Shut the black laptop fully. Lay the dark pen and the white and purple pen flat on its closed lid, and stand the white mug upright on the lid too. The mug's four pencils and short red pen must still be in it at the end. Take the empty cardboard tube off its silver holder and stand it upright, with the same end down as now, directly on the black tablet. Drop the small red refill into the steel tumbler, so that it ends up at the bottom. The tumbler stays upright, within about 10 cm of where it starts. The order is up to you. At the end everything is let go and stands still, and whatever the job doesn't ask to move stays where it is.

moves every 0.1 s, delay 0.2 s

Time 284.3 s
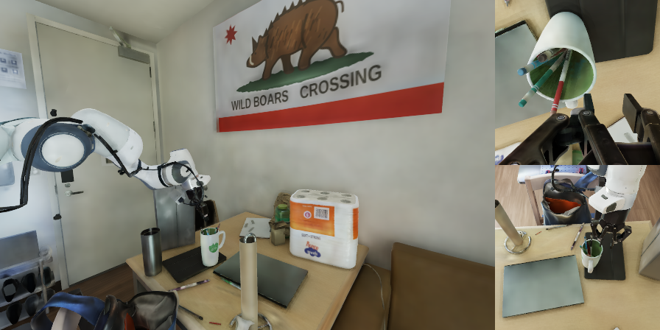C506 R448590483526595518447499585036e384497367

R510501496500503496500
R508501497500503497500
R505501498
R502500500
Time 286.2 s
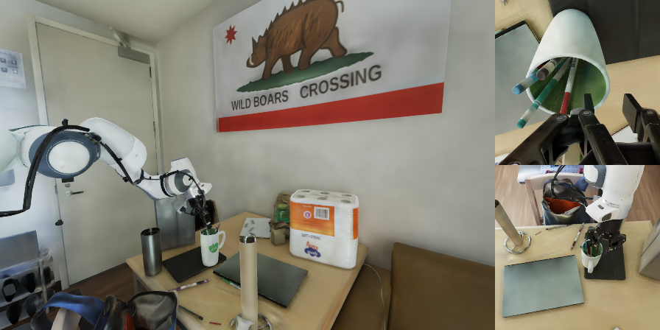C506 R452600483529594517450500587036e385502369

R499509498
R499510498
R499510498
R499511498
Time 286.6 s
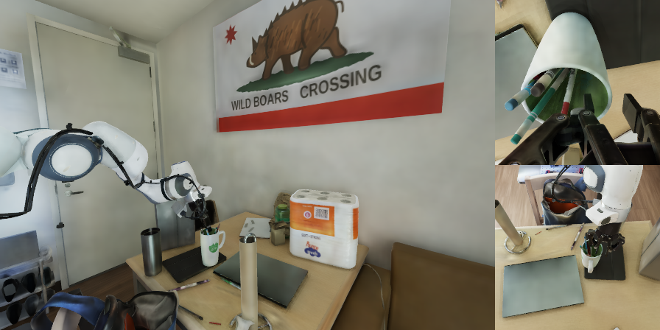C506 R452604483529594517450500586036e386503370

R499511498
R499508498
R499505499
R499502499
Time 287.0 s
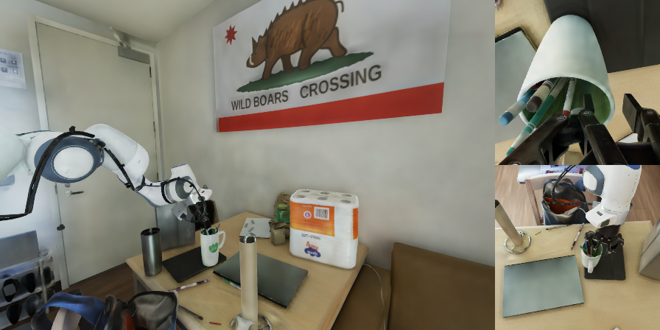C506 R452607483529594517450500586036e386505371

hold
hold
hold
hold
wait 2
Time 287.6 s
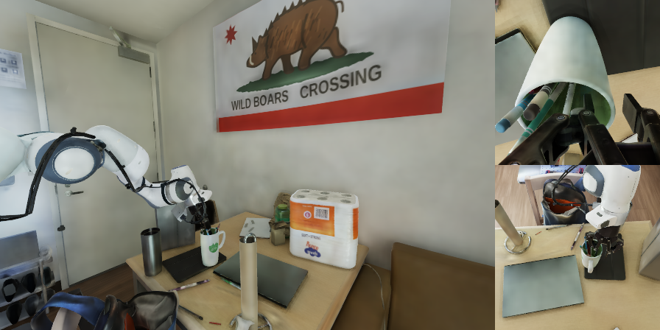C506 R451608483529594517450500587036e386505371

hold
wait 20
R500500500500500500464
R500500500500500500464
R500500500500500500467
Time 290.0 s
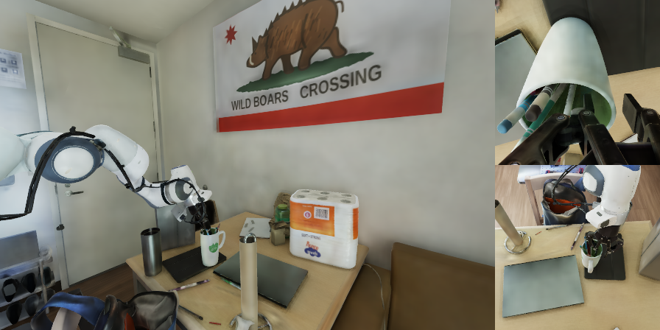C506 R451608482529594517450500587034e386505371

R501500500500500500477
R500500500500500500488
R499500501500500500493
R499501501500500500493
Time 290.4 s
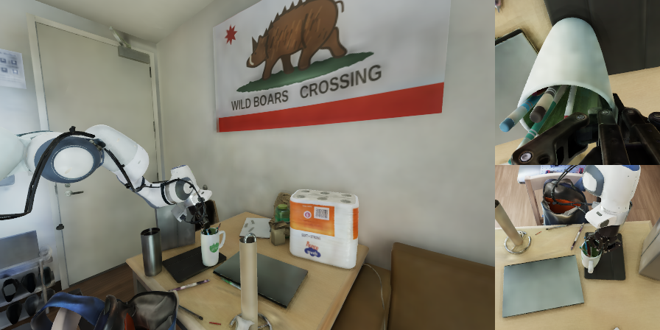C506 R452608482530594517450500587007e386505371

R499501501500500500493
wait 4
R500488500
R500475500
R508471487
R516470474500502501493
R515475473
R522481469500502501493
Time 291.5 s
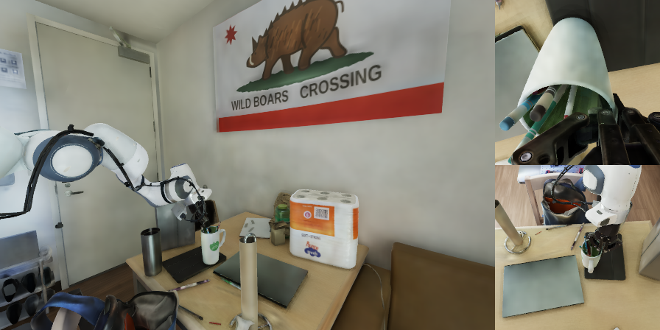C506 R452605482531594517450500587007e386503370

R527486468500502501493
R522488476
R530489484
R537488492501499501493
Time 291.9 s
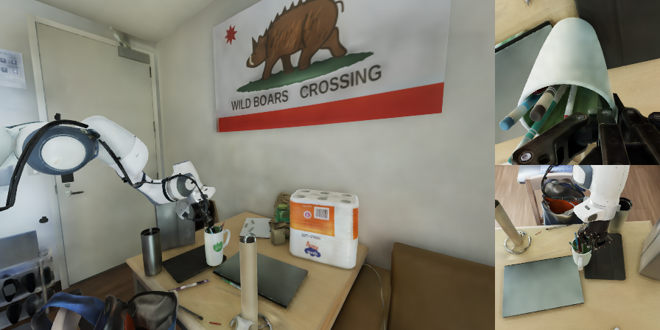C506 R459602473531594515454501589007e387499366

R533488498
R541489501501499501493
R546491503
R541494505501500502493
